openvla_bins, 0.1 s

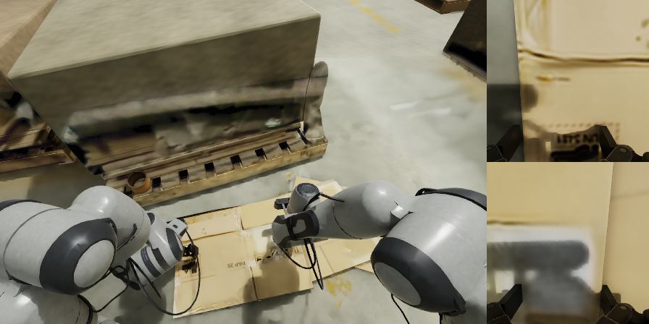R 188 318 1019, -3 66 75, 99 -10 13, 88. L -241 402 1003, 18 62 76, 97 -25 -3, 88. Camera 1012, -7 -65 -76

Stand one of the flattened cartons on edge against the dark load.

127 118 120 129 119 136 255 127 118 120 133 139 118 254
